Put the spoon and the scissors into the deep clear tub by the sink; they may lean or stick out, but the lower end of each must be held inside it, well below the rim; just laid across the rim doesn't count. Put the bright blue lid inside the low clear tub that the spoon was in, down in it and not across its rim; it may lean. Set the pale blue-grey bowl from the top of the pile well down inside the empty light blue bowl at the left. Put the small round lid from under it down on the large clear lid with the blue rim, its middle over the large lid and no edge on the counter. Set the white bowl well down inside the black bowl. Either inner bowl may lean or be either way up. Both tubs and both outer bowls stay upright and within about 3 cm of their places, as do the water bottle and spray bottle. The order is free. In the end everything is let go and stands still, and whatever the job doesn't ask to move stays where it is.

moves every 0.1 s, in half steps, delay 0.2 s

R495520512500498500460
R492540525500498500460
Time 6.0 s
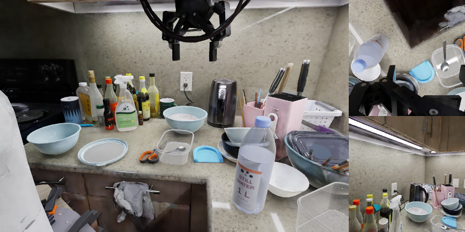C521 R509509355504600501419503559087e412439282

R487562541502494500460
R483578551502492500460
R480584557504492500463
R485562545504494500473
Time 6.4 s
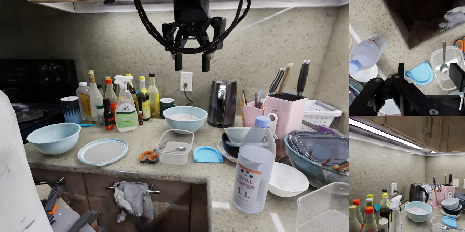C521 R508514358503600500418503557060e413439282

R485562547504494500483
R483562549506494500493
R482572555506492500500
R483562547506494500500
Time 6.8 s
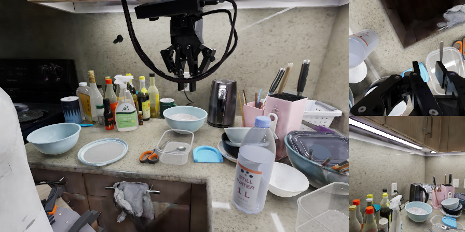C521 R506525364503600500415503553028e416438285

R483564549504492500500
R483568551506492500500
R480576557506490500500
R483562547504492502500
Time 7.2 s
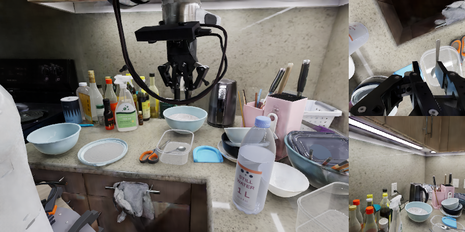C521 R504535370504600502413502549028e419437288

R483566547504492502500
R485568551504492502500
R484576555506490502500
R485564547504490502500
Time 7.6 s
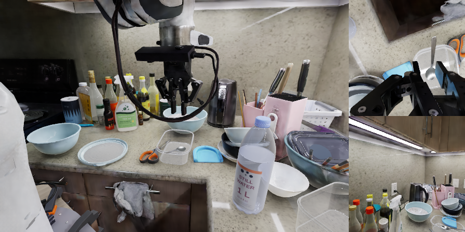C521 R502545376503600503411502545028e423436293

R487568545504490502500
R489568543504488500500
R489566541504488500500
R488562539504488502500
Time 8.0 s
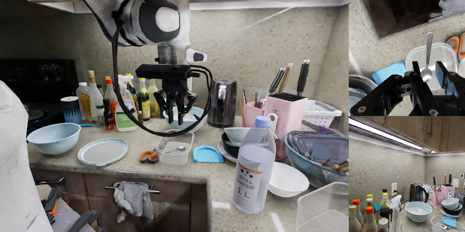C521 R500556382503600504409501542028e428435300

R490546531504492502500
R494538526504494502500
R495530522504494500500
R495526520504494500500
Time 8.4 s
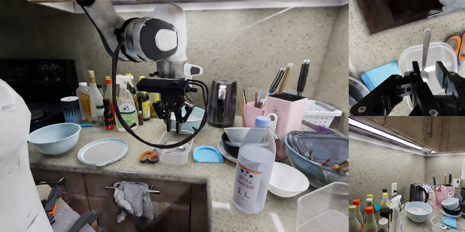C521 R498565386503600504408501539028e433435307

R495522518504494502500
R495520518504496502500
R497520518504496502500
R497518518504496500500
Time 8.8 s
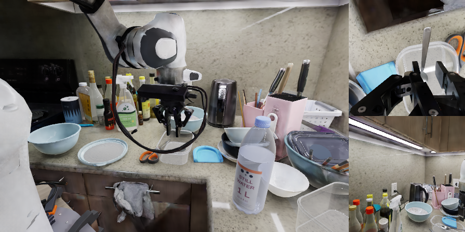C521 R498568388503600504407501537028e435435311

R497518518504496500500
R497512516504496500500
R497506512
R497502512
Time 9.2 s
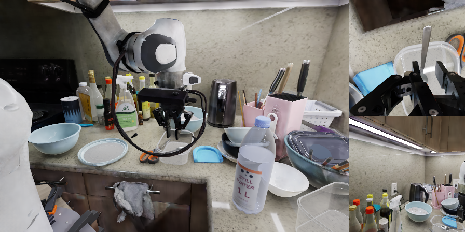C521 R497571389503600504407501537028e436435313

R497500510
R497498510
R497500510
R497500508
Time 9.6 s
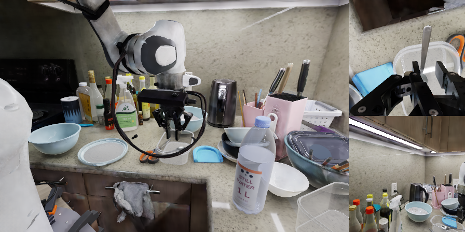C521 R497572389503600504407501537028e436436314

R498500506
hold
hold
hold
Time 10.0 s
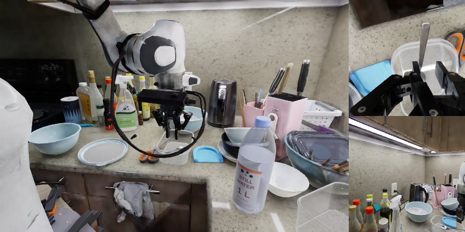C521 R497572390503600506407500536028e436436314

hold
R502522500
R502542502
R502540502
R502546502
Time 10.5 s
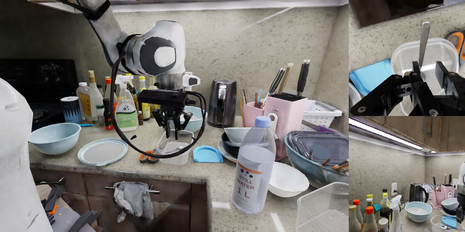C521 R497573390503600507407500536028e437436315

R502544504
R502540504
R502536504
R502530504
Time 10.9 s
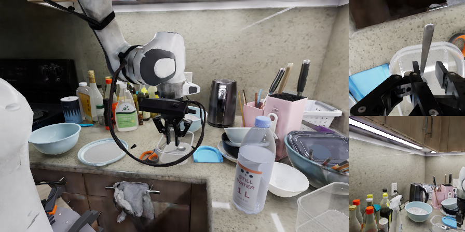C521 R497579390503600506407500536028e440437320

R502524504
R502520504
R502518506
R502518506
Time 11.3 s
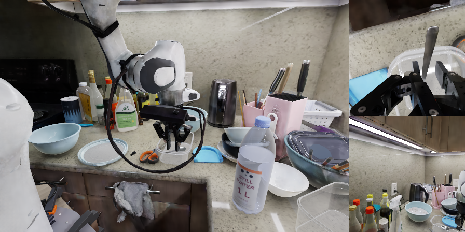C521 R497584390503600506407500536028e442438324

R502516506
R502510506
R504506506
R504502506
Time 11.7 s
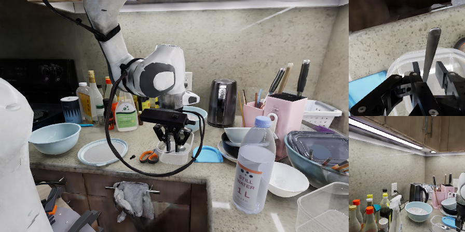C521 R497587390503600506407500536028e443439326

R504498506
R504498506
R504498506
R504498506
R502500504
hold
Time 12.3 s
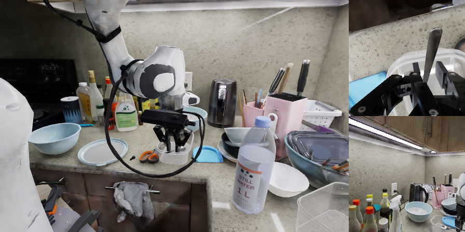C521 R498587391503600506407500536028e444439327

hold
hold
hold
hold
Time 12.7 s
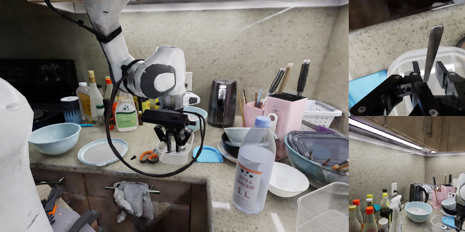C521 R498587391503600506407501536028e444439327

hold
R498498500500500502472
R498498500500500502472
R500498500500500500474
R500498498500500500484
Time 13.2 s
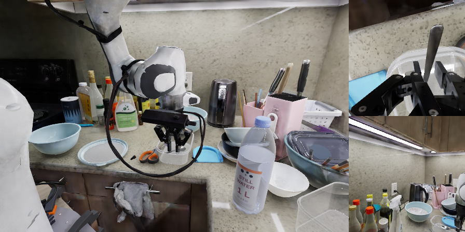C521 R498587391503600506407500536021e444439327

R500498498500500500490
R500498498500500500490
R500498498500500500490
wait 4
R500478498
R500456498
R500416498
R502382498
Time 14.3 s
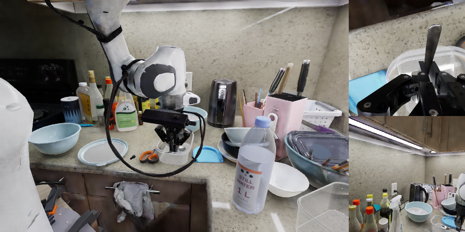C521 R498587391502600507407500536010e443439326

R509372489
R517374479
R539380457498512498490
R560384440496520498490
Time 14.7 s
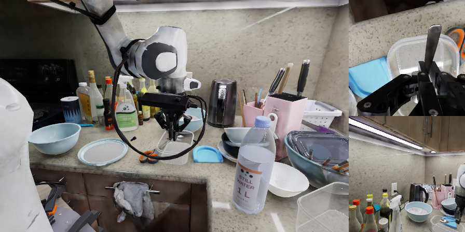C521 R497573393501600507406498534010e438436317

R581388427494528498490
R595392422494534498490
R601400419492536501490
R605406419492536501490
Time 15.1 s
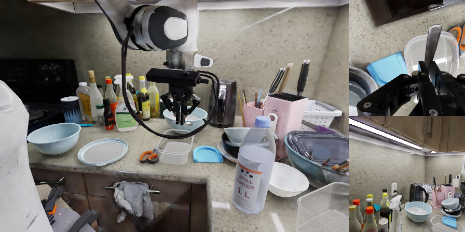C521 R505555386500600507409497541010e433435306

R599424425492534501490
R592438434492530499490
R582448439490528499490
R561466456490522499490
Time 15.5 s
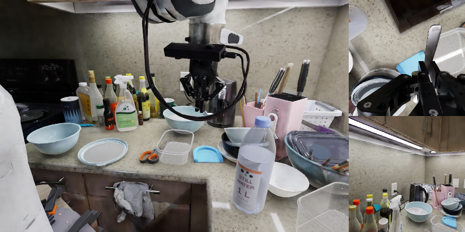C521 R519541375499600506416495554010e431435301

R563470456490522499490
R569472451490522499490
R580470441490524501490
R569476449490520499490
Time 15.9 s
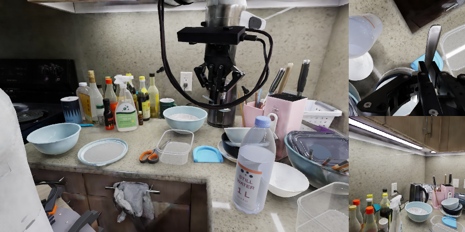C521 R527534368498600506421495562010e432435301

R571478445490522501490
R573480443490522501490
R580476435490524501490
R567484448492520501490
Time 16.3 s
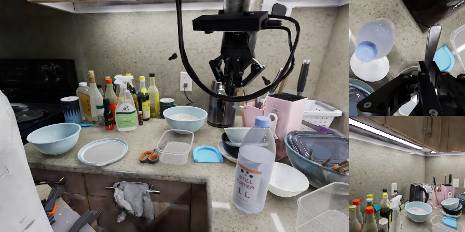C521 R535530361497600505427495568010e434435302

R566488442492522501490
R566492438492522503490
R571492427492524503490
R560494442494520502490
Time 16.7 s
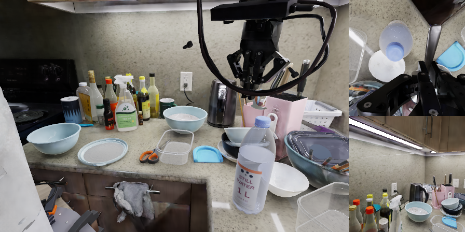C521 R543526353497600504433495574010e437435304

R556504438494520502490
R554514434494520502490
R555522422496524504490
R546520439496520504490
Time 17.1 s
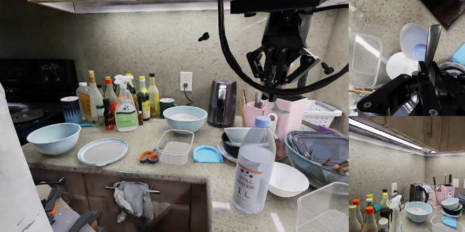C521 R550525344497600502440496580010e440436305

R542532439496520504490
R538544439496518502490
R538556431496520502490
R535548446498516500490
